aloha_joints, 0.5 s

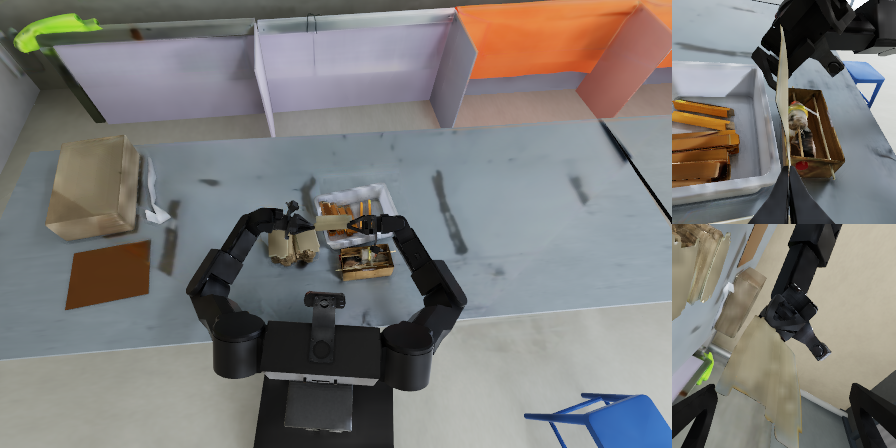R joints -43 28 46 -71 56 -29 -66, 474 -54 233, -11 99 -2, -54 -4 84, 88. L joints 42 -32 -38 76 76 -56 -48, 468 83 216, 7 -94 -32, -98 -13 18, 0. Camera -170 -38 1333, 51 3 -86, 6 -100 1
[0.736, -0.552, -0.656, 1.320, 1.333, -0.974, -0.846, 0.00, -0.757, 0.491, 0.809, -1.247, 0.985, -0.511, -1.147, 0.88]

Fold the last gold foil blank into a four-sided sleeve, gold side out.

[0.736, -0.551, -0.656, 1.320, 1.333, -0.980, -0.846, 0.00, -0.795, 0.535, 0.849, -1.358, 0.779, -0.126, -1.144, 0.89]
